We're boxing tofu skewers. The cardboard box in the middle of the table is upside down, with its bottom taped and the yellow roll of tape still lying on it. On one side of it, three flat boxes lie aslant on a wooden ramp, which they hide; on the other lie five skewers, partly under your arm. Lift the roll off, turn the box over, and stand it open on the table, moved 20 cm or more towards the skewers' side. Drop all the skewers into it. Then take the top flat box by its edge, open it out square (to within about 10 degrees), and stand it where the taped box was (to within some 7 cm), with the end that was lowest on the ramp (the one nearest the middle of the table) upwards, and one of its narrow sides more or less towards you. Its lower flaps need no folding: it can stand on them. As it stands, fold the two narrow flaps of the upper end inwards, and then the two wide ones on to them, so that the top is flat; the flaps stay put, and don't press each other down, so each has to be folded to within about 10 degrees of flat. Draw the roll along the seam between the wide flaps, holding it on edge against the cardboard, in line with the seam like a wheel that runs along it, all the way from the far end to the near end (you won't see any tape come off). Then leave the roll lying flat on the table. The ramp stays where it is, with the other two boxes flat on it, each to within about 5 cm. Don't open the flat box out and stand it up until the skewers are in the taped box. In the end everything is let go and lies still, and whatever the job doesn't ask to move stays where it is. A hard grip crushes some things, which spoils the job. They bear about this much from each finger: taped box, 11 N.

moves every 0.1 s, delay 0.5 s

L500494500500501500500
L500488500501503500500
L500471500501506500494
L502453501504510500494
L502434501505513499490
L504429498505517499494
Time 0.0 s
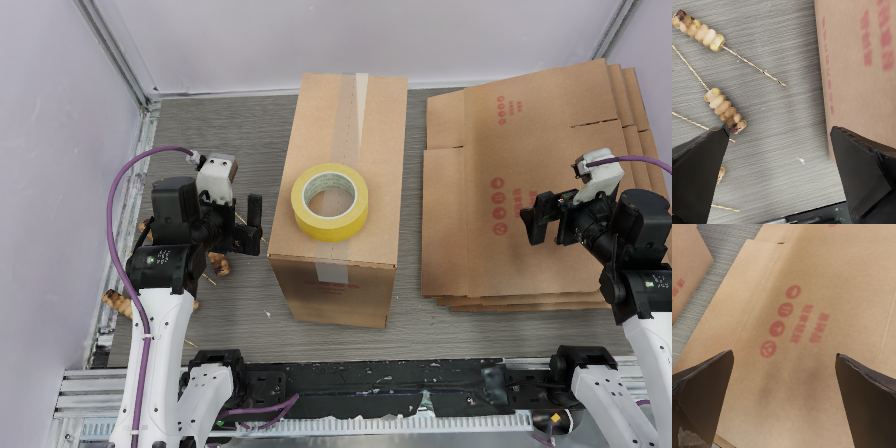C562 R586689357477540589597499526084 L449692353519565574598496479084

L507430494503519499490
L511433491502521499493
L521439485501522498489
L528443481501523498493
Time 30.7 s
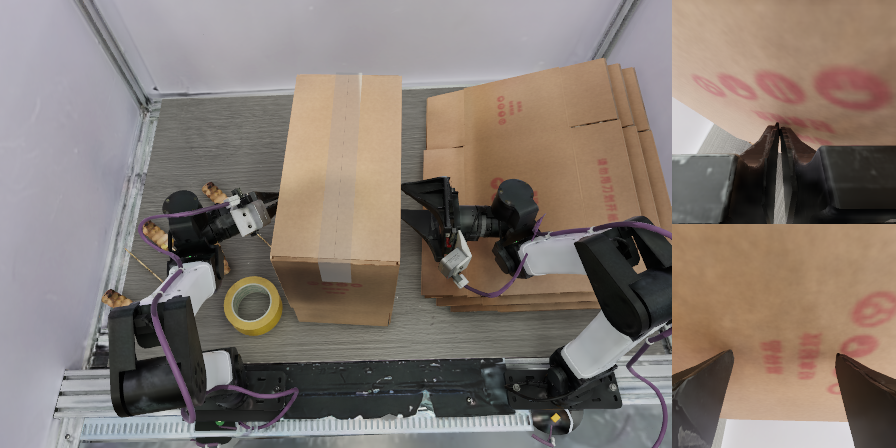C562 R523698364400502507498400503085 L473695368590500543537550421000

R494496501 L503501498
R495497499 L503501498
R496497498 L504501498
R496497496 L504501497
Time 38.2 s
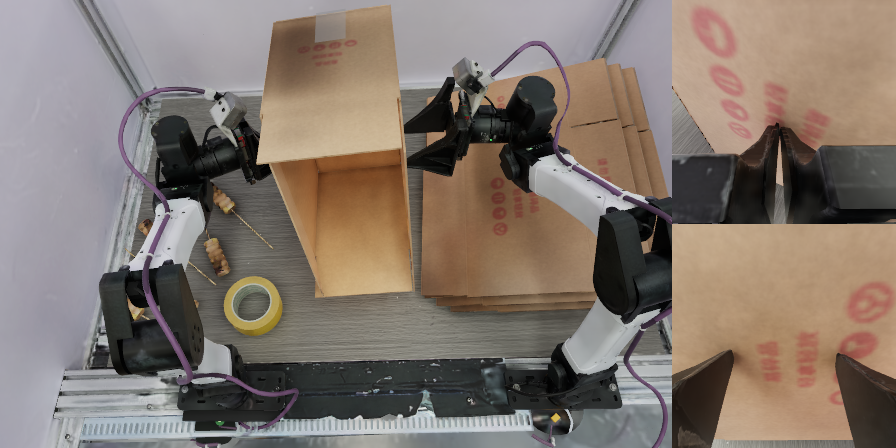C562 R524672380400498502502518598085 L475678382591503541540476412000

R490504523469500505500 L501493501479502487500
R489504525469501505500 L501496501478501487500
R487507528468503504500 L501501503478500487500
R486511531467504502500 L500504504477500487500
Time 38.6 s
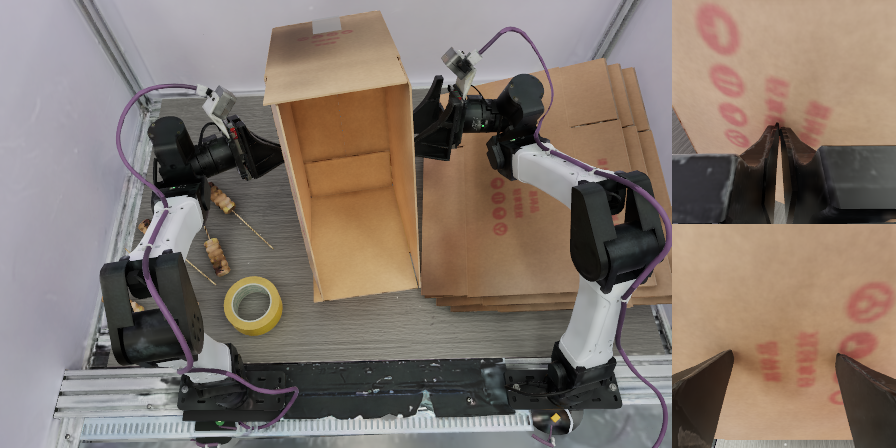C562 R523675385400494497494544590085 L473679383590502543539453421000

R484516533466506501500 L500508505477499486500
R482520535466508499500 L500510507477498486500
R480523537464509498500 L499511508478497486500
R478525539463510498500 L498509510479496486500
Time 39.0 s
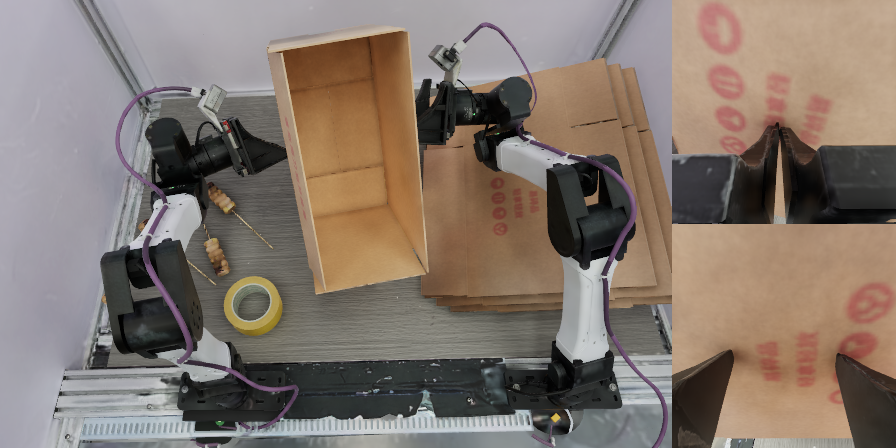C562 R521678390401491492488566575085 L471680385589502546534432436000

R477528539463510497500 L496508512480495486500
R476532537462509497500 L494508514480494486500
R477536533464508495500 L494509515482493486500
R477537529466507494500 L493510515484492487500
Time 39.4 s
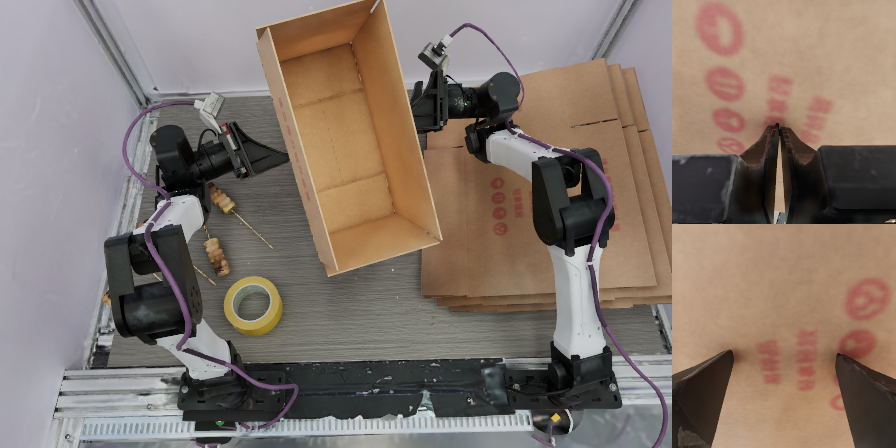C562 R519682398401491493488583554085 L470686386588503547524412459000

R479539524471505492500 L495513513487491489500
R481537519475504491500 L496512511490491491500
R484532513480502491500 L496509512494490493500
R487528509484502492500 L496508513496490495500
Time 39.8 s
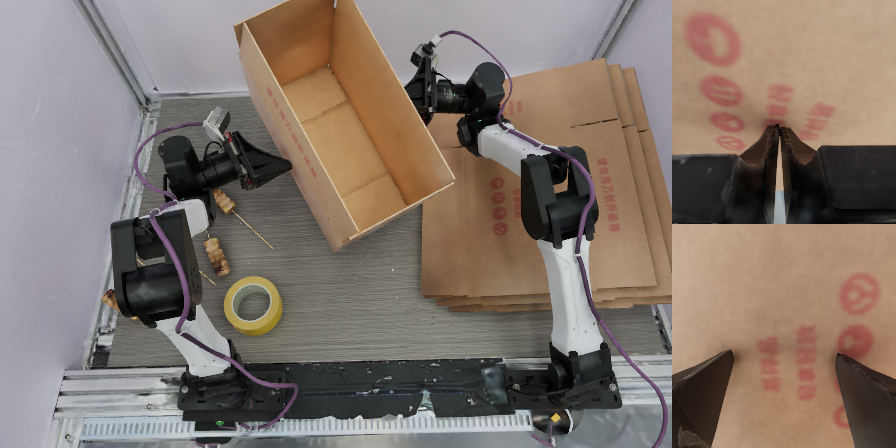C562 R516687409400492501492595529085 L471693387588503547512402484000

R490525506488501492500 L495506515498489496500
R491523504489500493500 L494505516499489497500
R492521502491500493500 L493505516500489498500
R493521501491500494500 L492504517501489498500
